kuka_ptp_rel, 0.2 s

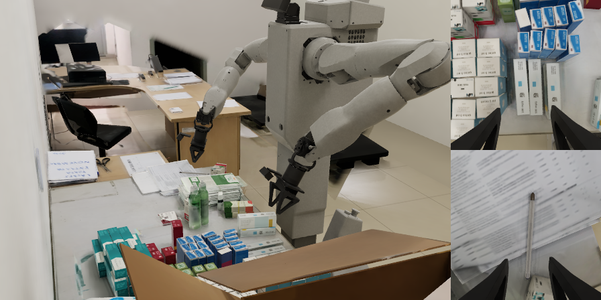R joints -6 -78 47 120 -123 -11 -58, 363 -370 98, 22 -9 -97, -41 -91 -1, 41. L joints 33 106 -76 -133 100 14 -26, 333 436 221, 48 -2 -88, -3 -100 1, 52. Camera 960 1702 925, -32 -88 -34, -94 34 0

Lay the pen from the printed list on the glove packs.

R: PTP_REL {A1 -0.06, A2 0.65, A3 -0.05, A4 -0.64, A5 0.14, A6 0.37, A7 -0.10}
R: GRIP(39.6)
L: PTP_REL {A1 0.16, A2 0.53, A3 0.23, A4 0.29, A5 0.08, A6 0.39, A7 0.93}
L: GRIP(52.1)
